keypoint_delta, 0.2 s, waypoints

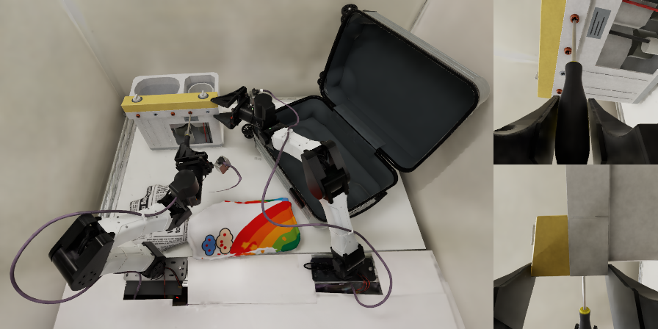R -122 698 673, -82 3 57, 1 100 -4, 70. L -215 716 508, -2 1 100, 24 97 0, 27. Camera 949, -2 85 53, 100 2 0

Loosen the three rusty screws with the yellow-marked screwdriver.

R500500500501541499499459502 L501500503495473500507525500
